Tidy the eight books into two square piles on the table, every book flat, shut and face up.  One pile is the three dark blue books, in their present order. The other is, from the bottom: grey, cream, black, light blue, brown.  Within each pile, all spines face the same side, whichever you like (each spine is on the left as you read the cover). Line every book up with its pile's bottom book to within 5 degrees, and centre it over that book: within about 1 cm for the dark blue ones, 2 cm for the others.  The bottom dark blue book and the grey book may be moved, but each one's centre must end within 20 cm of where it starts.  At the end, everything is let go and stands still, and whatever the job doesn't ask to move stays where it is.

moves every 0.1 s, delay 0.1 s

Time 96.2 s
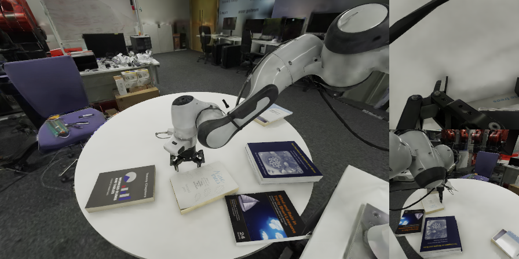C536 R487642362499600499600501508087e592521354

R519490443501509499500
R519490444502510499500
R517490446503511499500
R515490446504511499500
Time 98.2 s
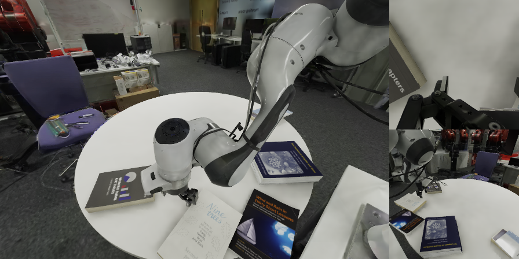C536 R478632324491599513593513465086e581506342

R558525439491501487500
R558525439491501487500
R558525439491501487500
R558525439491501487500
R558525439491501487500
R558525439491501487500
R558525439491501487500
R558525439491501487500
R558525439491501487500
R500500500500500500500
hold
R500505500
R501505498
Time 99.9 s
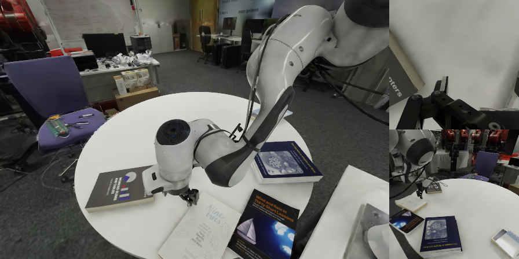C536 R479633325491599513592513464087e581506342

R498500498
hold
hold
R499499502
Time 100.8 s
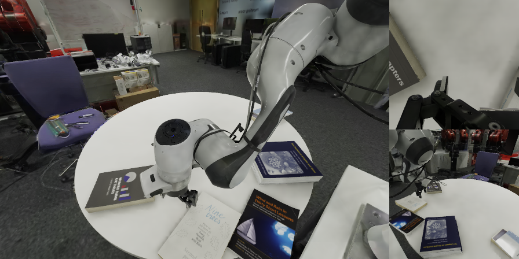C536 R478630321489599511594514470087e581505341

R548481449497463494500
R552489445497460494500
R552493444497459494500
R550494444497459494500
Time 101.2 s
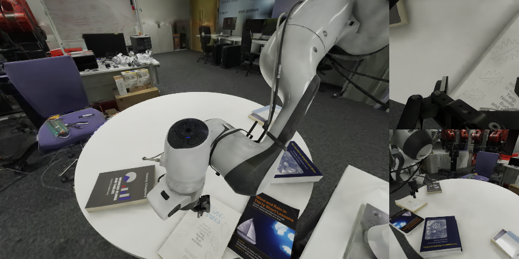C536 R488626306490599505599510504087e586500341

R548494446498459495500
R547494447498459495500
R546496448499459495500
R545498449500458495500
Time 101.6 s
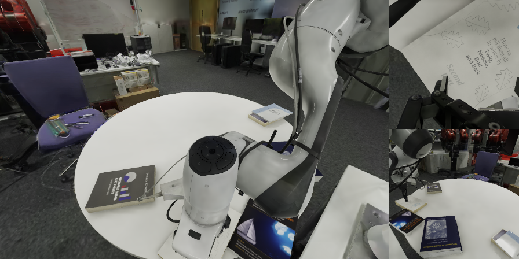C536 R500627288495600499591505542087e587498341

R544502450501458495500
R542506450502458495500
R529503466503469496500
R516500482502480498500
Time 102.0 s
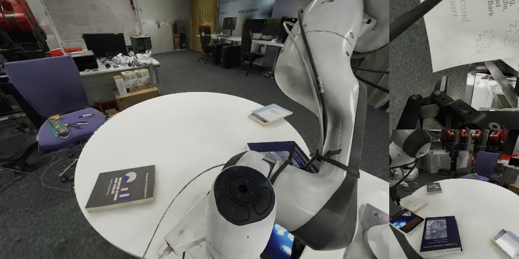C536 R513629272501600497568502573087e585498340

R503509498502489499500
R497520509501494500500
R494532512501495500500
R492539509500496500500
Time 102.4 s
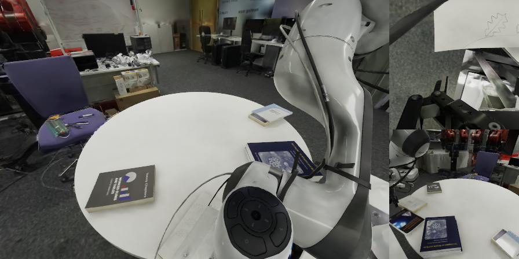C536 R516632271502600500561499580087e582499338

R491529502498497500500
R491517496497498500500
R492506493497498501500
R492501494498498501500
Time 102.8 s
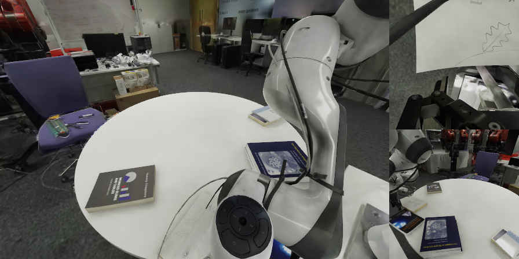C536 R516641273503600500560498580087e579505340

R494499496499497502500
R494499496499497501500
R496499496
R497499496
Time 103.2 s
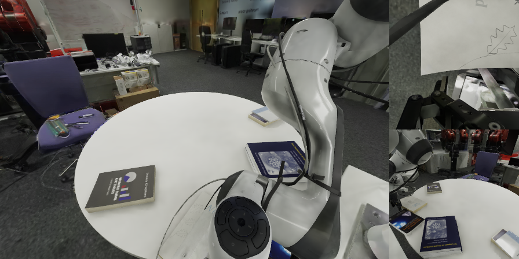C536 R514641273503600500559499581087e579506340

R498499497
R499499499
R500498500
hold
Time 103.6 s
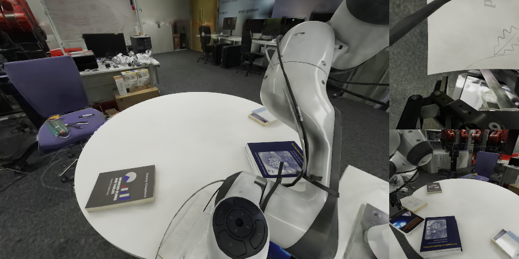C536 R514641272502600499558500581087e578507340

R501499502
R501499502
R502499503
R502499502
R502500502
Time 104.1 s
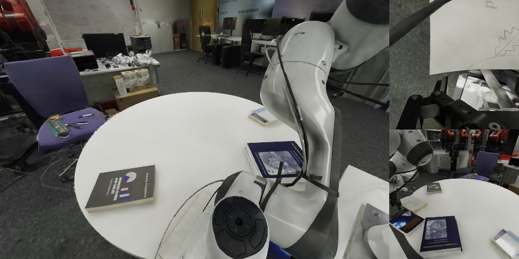C536 R513641272502600498558500582087e578507340

R502500501
R502500500
R502500500
R502500499
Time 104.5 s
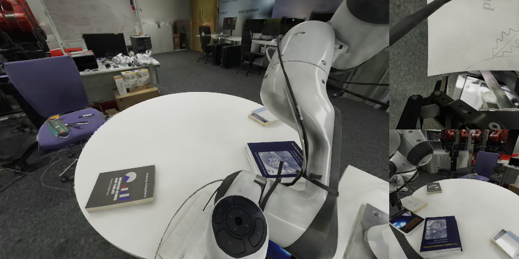C536 R513641272502600499558500581087e579507341

R498499503
R494497507
R487496509500504500500
R482496511500507500500
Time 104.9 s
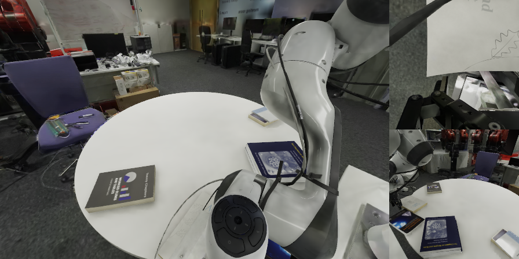C536 R513640273502600499558500582087e579507341

R477497510500512500500
R474498508500516500500
R471499507500520500500
R468500508500523500500
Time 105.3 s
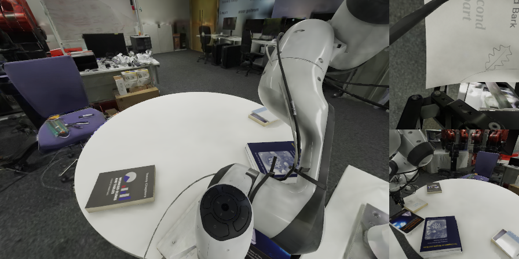C536 R508639277500600500563500578087e579507341

R466500509500525499500
R464501512500527499500
R462502516500529499500
R461504520500531499500
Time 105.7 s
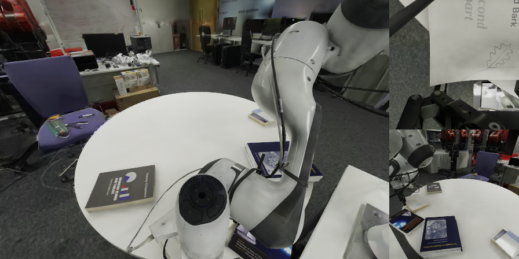C536 R498638281499600500580501560087e577509341

R461505525500532499500
R462506529500533498500
R465506531500533498500
R467505533500533498500
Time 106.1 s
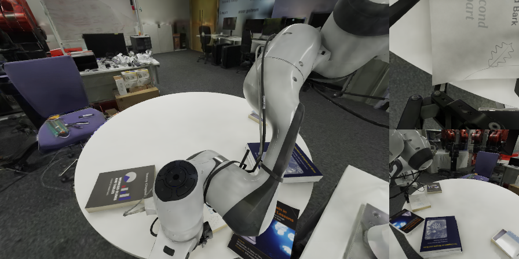C536 R489638288499600500593501538087e576511341

R471505532500531499500
R475504531500529499500
R479504529500527499500
R482503528500525499500
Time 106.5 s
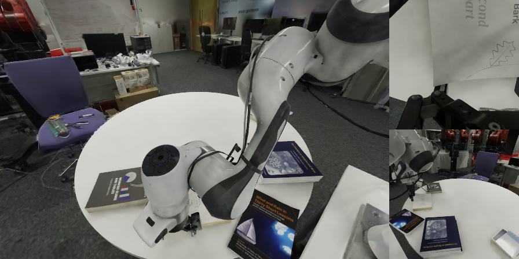C536 R481638300499600499600501506087e575514341

R485503527501524499500
R487502526501523499500
R489502524501521499500
R491502522500519499500
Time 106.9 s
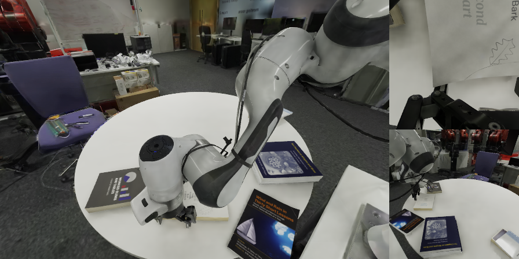C536 R477639308499600500599501485087e575515342

R493502521500517499500
R494501520500517499500
R495501520500516499500
R495501520500516499500
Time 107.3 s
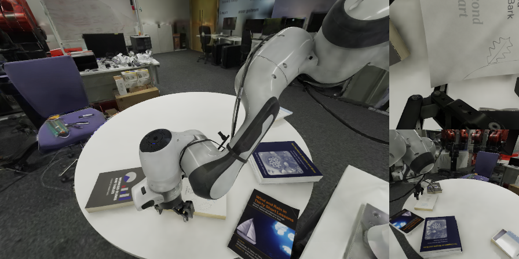C536 R476639314499600500596501471087e575515342

R495500514500512499500
R496500509500509499500
R497500504500506499500
R497500502500505499500
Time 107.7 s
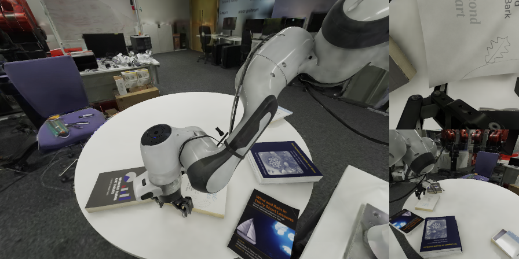C536 R476639317499600500593501463087e576515343

R497500502500504499500
R497500502500504499500
R497500502501503499500
R497500502
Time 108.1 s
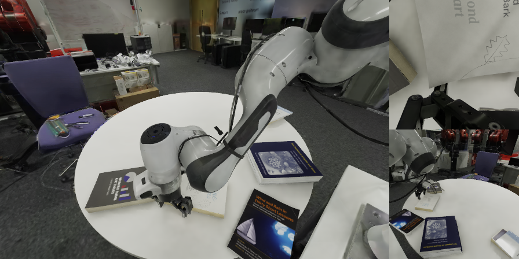C536 R475639318500600499592500461087e576515343

R498500501
hold
R501498501
R502498502
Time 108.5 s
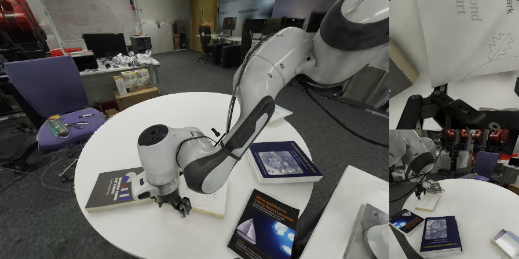C536 R474639318500600499591499460087e575516342

R502498502
R502498502
R502498501
R502498500
R502499500
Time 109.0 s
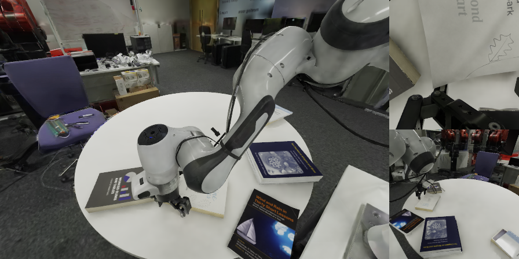C536 R474639318500600500591500459087e575515341

R502500499
R502500499
R502500499
R502500499
hold
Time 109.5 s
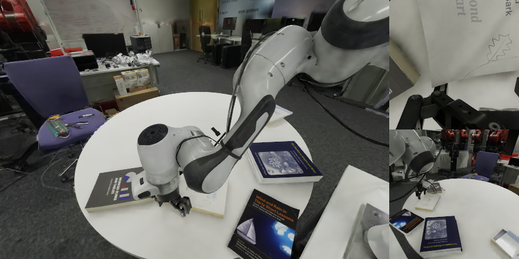C536 R475639318500600500591500460087e575515341

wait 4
R496496492
R492493483
R492472484
R493451487
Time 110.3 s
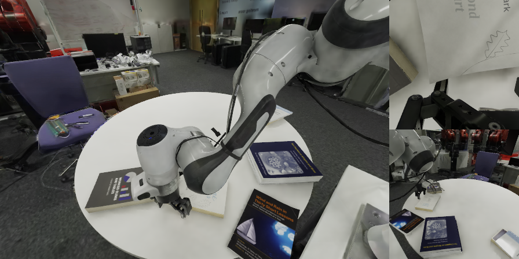C536 R475639317501600500592499460087e574514341

R509451515501499500500
R526460542501497500500
R541476563501494500500
R549488571499493500500
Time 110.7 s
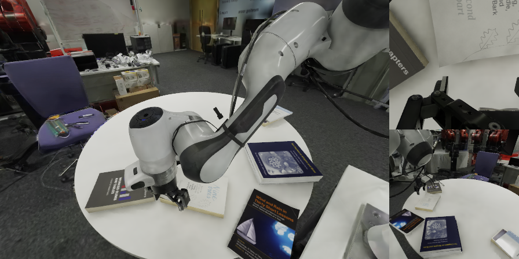C536 R475626320501600502592500460087e579507341

R549495570498492500500
R544497565498492501500
R538499560498491502500
R533500557499491503500
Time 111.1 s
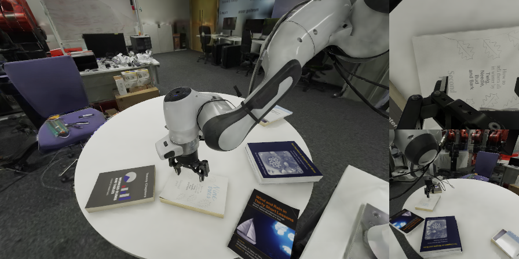C536 R492625344504600502593497465087e593503347

R529503554499491504500
R527507554500492504500
R516507537500493505500
R504505521501494505500
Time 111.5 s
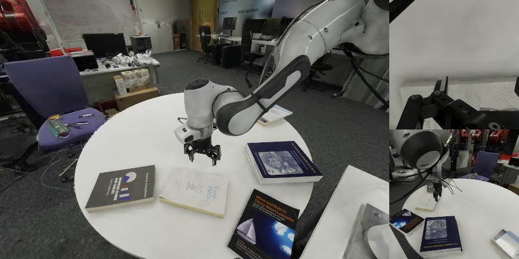C536 R503626360505600501595496469087e603502351

R492514503501495505500
R485525494501495504500
R482536491501496504500
R480543490500497504500
